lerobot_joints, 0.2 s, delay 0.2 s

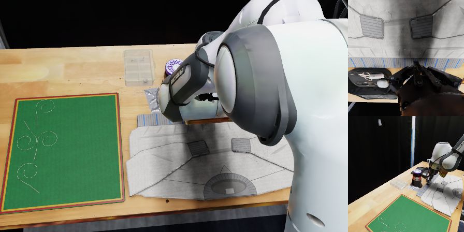R joints 7 29 -2 -126 1 166 0, 585 53 22, 15 0 -99, -6 100 -1, 0. Camera -8 214 856, 57 -10 -81, -6 -100 8
{"j1.pos": 7.2, "j2.pos": 28.9, "j3.pos": -1.5, "j4.pos": -126.1, "j5.pos": 1.4, "j6.pos": 165.7, "j7.pos": 0.1, "grip.pos": 1}

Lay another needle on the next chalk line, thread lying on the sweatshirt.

{"j1.pos": 7.3, "j2.pos": 28.5, "j3.pos": -1.6, "j4.pos": -126.4, "j5.pos": 1.4, "j6.pos": 165.6, "j7.pos": 0.2, "grip.pos": 0}
